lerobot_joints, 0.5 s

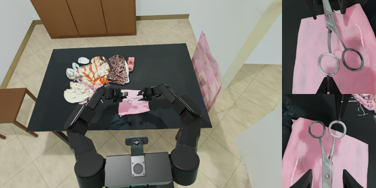R joints -63 23 64 -58 -17 60 0, 548 -32 136, 11 78 -62, 94 12 32, 37. L joints 59 -25 -53 65 22 -62 -25, 553 71 143, 23 -62 -75, -93 7 -35, 3. Camera -121 -8 1211, 55 -3 -84, -7 -100 0
{"right_j1.pos": -63.0, "right_j2.pos": 22.7, "right_j3.pos": 64.2, "right_j4.pos": -58.0, "right_j5.pos": -17.5, "right_j6.pos": 59.9, "right_j7.pos": -0.1, "right_grip.pos": 37, "left_j1.pos": 59.1, "left_j2.pos": -25.3, "left_j3.pos": -53.5, "left_j4.pos": 65.1, "left_j5.pos": 21.9, "left_j6.pos": -62.3, "left_j7.pos": -24.8, "left_grip.pos": 3}

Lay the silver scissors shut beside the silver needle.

{"right_j1.pos": -63.1, "right_j2.pos": 21.4, "right_j3.pos": 64.9, "right_j4.pos": -56.0, "right_j5.pos": -15.9, "right_j6.pos": 59.8, "right_j7.pos": -2.2, "right_grip.pos": 37, "left_j1.pos": 59.1, "left_j2.pos": -25.3, "left_j3.pos": -53.5, "left_j4.pos": 65.1, "left_j5.pos": 21.9, "left_j6.pos": -62.3, "left_j7.pos": -24.8, "left_grip.pos": 0}
